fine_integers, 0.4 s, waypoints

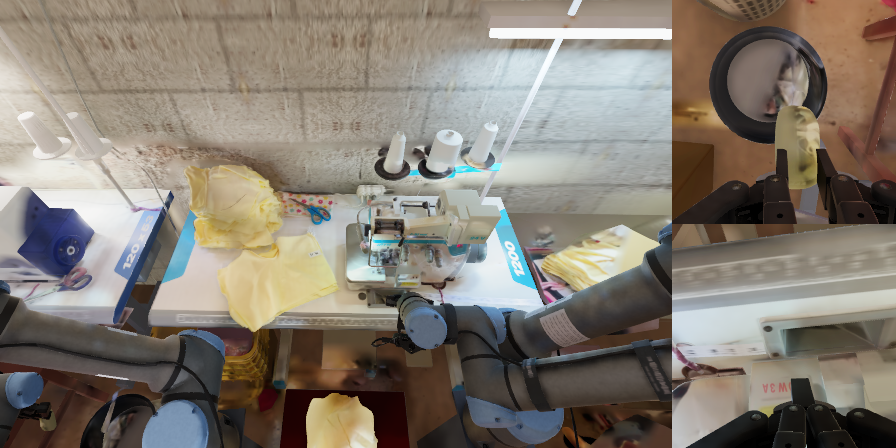R 318 -182 838, 60 -12 -79, 19 98 0, 0. L 133 890 616, 0 0 -100, -1 100 0, 21. Camera -110 47 1725, 63 -4 -78, -7 -100 0
31757,-18249,83813,2428,24691,-796,0,13275,89041,61621,166,-31371,0,2115

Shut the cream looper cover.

32553,-18741,83005,2406,24690,-822,0,13185,88754,60196,170,-31371,2,17
